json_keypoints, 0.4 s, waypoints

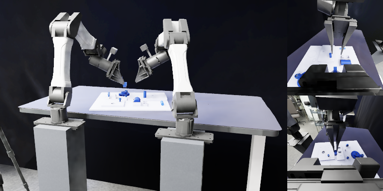R 395 36 122, -14 86 -49, 98 17 3, 36. L 380 118 106, 24 -86 -44, -96 -28 2, 9. Camera -881 -338 343, 94 25 -22, 26 -97 0
{"right": {"points": [411.6, -66.9, 180.7, 367.7, 31.5, 120.8, 422.9, 41.1, 122.4]}, "left": {"points": [351.5, 222.0, 159.7, 366.3, 114.4, 106.6, 394.4, 122.5, 106.1]}}

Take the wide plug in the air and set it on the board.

{"right": {"points": [407.8, -49.1, 175.4, 361.7, 49.7, 118.0, 417.0, 59.8, 118.4]}, "left": {"points": [357.5, 221.8, 166.4, 368.9, 113.0, 115.9, 388.5, 117.0, 115.8]}}
